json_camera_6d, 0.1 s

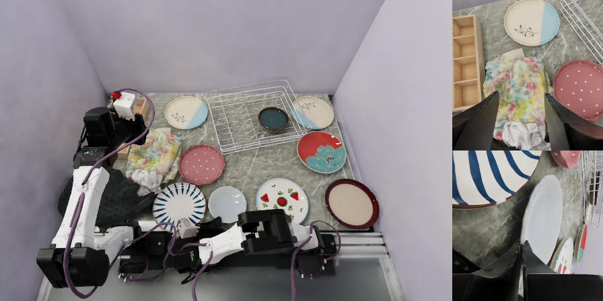R -36 257 930, -6 -54 84, 30 -81 -50, 5. L -292 -79 831, 22 -52 83, 97 23 -12, 54. Camera 955, 2 -52 -85
{"right": {"position": [-0.036, 0.257, 0.930], "rotation": [-0.952, -0.222, -0.210, 0.300, -0.811, -0.502], "gripper": 0.005}, "left": {"position": [-0.292, -0.079, 0.831], "rotation": [0.128, -0.824, -0.551, 0.967, 0.227, -0.115], "gripper": 0.054}}

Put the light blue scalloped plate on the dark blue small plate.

{"right": {"position": [-0.030, 0.231, 0.899], "rotation": [-0.950, -0.221, -0.220, 0.304, -0.812, -0.498], "gripper": 0.000}, "left": {"position": [-0.292, -0.079, 0.831], "rotation": [0.127, -0.825, -0.551, 0.967, 0.227, -0.117], "gripper": 0.054}}
